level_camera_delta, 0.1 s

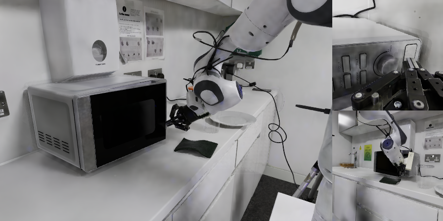R 8 330 913, -73 51 45, 46 86 -23, 0. Camera 395, 0 29 96, 100 0 0

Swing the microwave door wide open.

R515416487508478495500
